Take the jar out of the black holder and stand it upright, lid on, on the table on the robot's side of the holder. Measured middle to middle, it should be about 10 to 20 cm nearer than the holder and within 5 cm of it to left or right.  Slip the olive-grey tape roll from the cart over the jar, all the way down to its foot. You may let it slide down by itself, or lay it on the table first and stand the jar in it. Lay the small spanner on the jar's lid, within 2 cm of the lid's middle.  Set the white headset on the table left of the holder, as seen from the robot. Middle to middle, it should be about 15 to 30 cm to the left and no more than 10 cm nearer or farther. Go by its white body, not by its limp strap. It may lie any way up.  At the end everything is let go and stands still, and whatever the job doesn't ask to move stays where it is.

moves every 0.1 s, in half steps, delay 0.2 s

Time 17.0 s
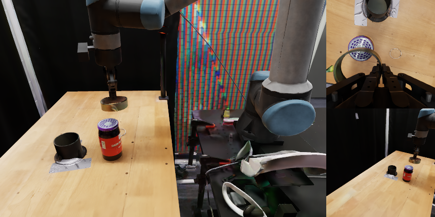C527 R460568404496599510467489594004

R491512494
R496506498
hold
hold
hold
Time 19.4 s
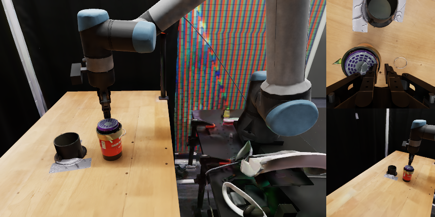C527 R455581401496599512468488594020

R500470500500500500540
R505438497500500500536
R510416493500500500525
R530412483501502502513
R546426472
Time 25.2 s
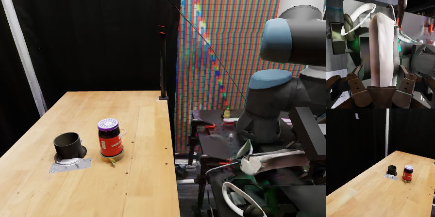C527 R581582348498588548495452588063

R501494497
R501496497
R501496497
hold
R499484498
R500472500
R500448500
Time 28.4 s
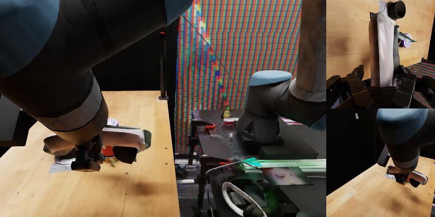C527 R470558332493578562492437578063

R373582492523492502490
R380592499523494502490
R394606509523494502490
R403612516523494502490
R422604520520494501490
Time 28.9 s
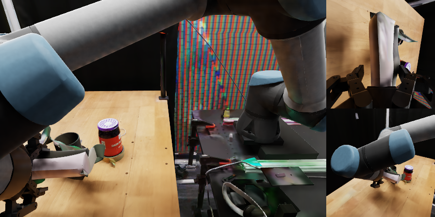C527 R442574328488566574489425565063

R435594518516496499490
R461576513510498501490
R476568511506498498490
R491548508
R494536506
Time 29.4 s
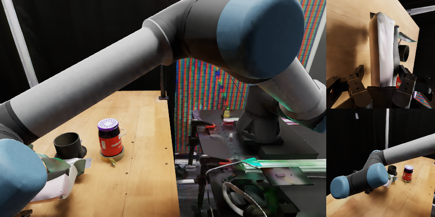C527 R427595331485557581488418555063

R498526504
R498524504
R498518504
R498512504
R499508503
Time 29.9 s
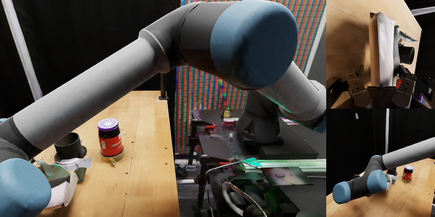C527 R426601332485556581487417555063

R498506504
R498506504
R499506503
R499504503
hold
hold
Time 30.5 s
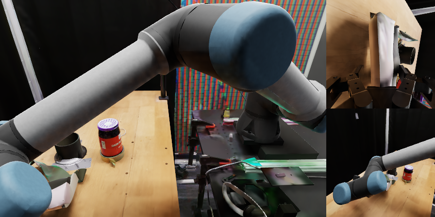C527 R426602332485556582487417554063

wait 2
R501500502500500500522
R500500500500500500522
R500500500500500500522
R499498498500500500514
R502490489
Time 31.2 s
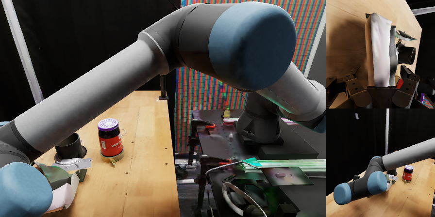C527 R426602332485556582487417554076

R506480480
R509458456
R512444442
R517434431
R523436437
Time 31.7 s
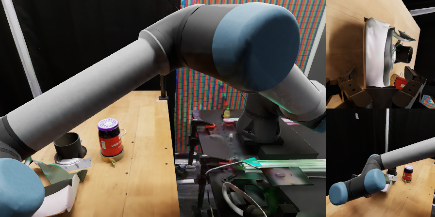C527 R427595326485556582487417554085

R541444464491496497500
R556450487480492491500
R589452523467486486500
R608444537459484481500
R626440554455482479500
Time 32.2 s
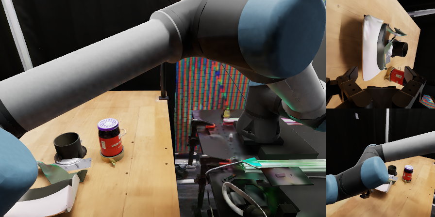C527 R435584320484562577482422560085

R626438554454480477500
R633446557453480478500
R635456560451480477500
R637470563457492482500
R638480565464504488500
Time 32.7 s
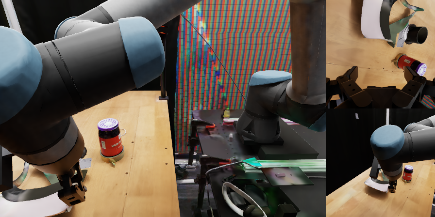C527 R463572332488587548461451578085

R638498565473522496500
R637510568478532500500
R635524567482538502500
R633530568481538500500
R632538567481536500500
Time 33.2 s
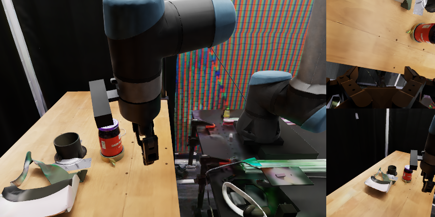C527 R495571347498596527468474591085

R632540567481536500500
R630550561482538502500
R628558557481538500500
R616572546481536500500
R606578538483534499500
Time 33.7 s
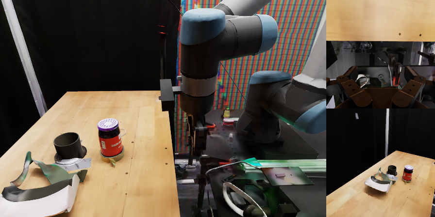C527 R525581362503599513496487599085

R582574523487530502500
R565564515488524500500
R540544507491514501500
R527530504494510499500
R512512500
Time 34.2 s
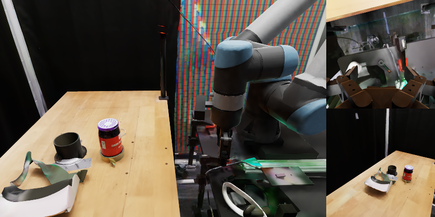C527 R545597369505600501519498598085

R504504499
hold
hold
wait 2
R503512498498502501460
R503522498500504500460
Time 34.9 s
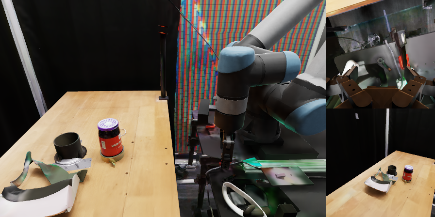C527 R547600370505600500522499597085

R503536498500506500460
R503538498499508498460
R504546499499506498471
R504548499499504498483
R504552499
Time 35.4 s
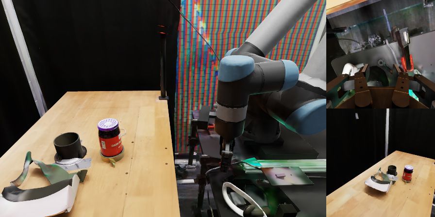C527 R548607369505600498527500596032

R504550499
R503540501
R503530501
R503520501
R502516499
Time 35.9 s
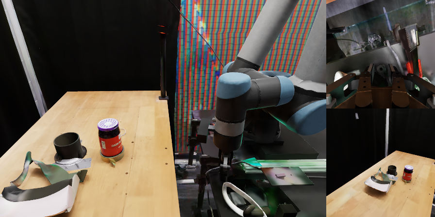C527 R549616369505600498527500596027

R502510499
R502504499
hold
hold
hold
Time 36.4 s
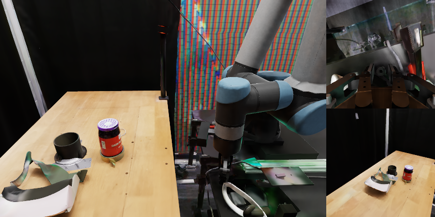C527 R549618369505600498527500596027

hold
R500500500500500500473
R500498500500500500473
R500496500500500500473
R500494500500500500482
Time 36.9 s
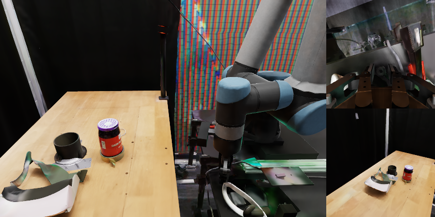C527 R549618369505600498527500596018

R497492499500500500482
R497492499500500500482
R497494499
R497496499
R497498499
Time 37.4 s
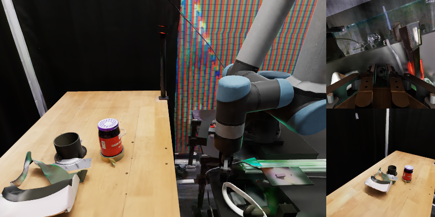C527 R549617369506600498527500596018

R497498499
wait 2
R497488499
R497476499
R497442499
R498416501
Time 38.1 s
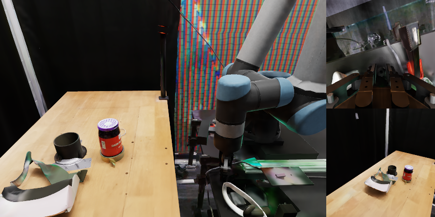C527 R549616369506600498527500596018

R484398501
R472402504
R439410509
R416416514
R393418519
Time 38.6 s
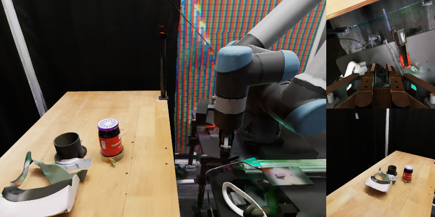C527 R546597370506600498527500596018

R387418521
R380424525
R377430528
R372442531
R369450533
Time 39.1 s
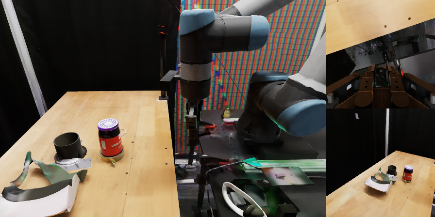C527 R522579374505600498527500596018

R366464537
R366472540
R363480542
R361484540
R368496536
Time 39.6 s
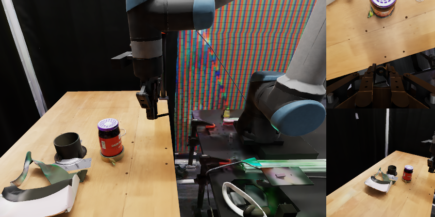C527 R492569381505600498527500596018

R379504531
R403512523
R418512517
R447512511
R462510508
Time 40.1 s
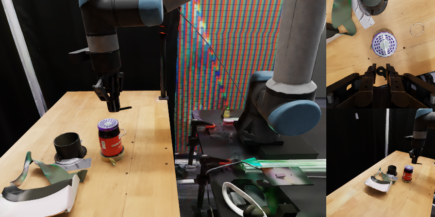C527 R464568388505600498527500596018

R484506505
R493504504
R499502503
R499502503
R499502503
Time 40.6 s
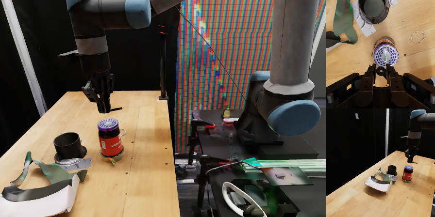C527 R458569389505600498527500596018

R499504503
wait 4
R492510503
R486518504
R476532506
R468540506
R473536506
R483528504
R492520503
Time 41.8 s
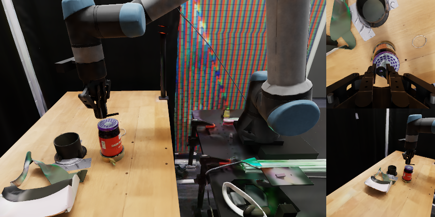C527 R454575390506600498527500596018

R496520501
R497518499
R500518500
R500512500
R502506499
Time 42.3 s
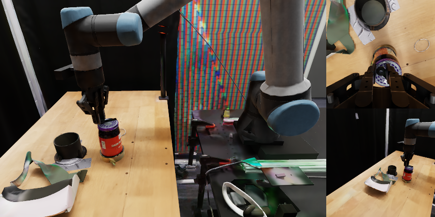C527 R452580390505600498527500596018

hold
hold
R500500500500500500532
R500500500500500500532
R500498500500500500532
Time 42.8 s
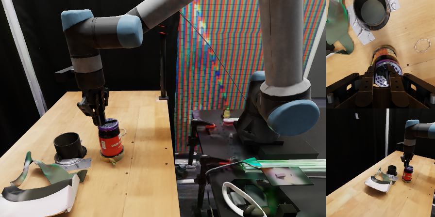C527 R452581390505600498527500596018

R500498500500500500523
R500484500500500500512
R500472500
R499436498
R497410499
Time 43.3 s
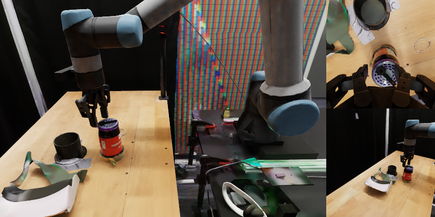C527 R453580390506600498527500596050

R497398499
R498408501
R498432501
R498452501
R500476500
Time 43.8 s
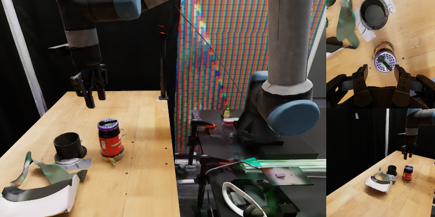C527 R453563390506600498527500596050

R500486500
R498492501
R498492501
R498494501
R500496500
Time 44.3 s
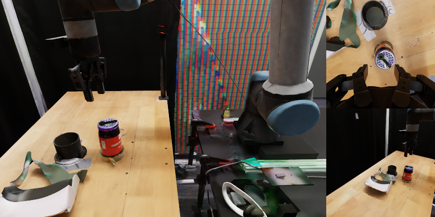C527 R453559390506600498527500596050

hold
hold
hold
hold
hold
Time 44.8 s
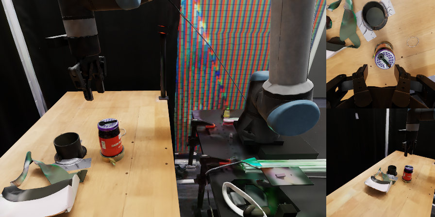C527 R453558390505600498527500596050

hold
hold
hold
hold
hold
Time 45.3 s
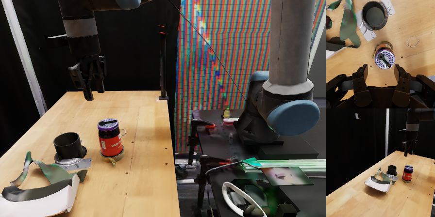C527 R453558390506600498527500596050

hold
hold
hold
hold
hold
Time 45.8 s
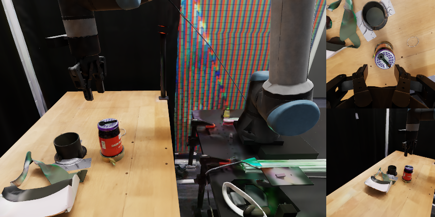C527 R453558390506600498527500596050

done
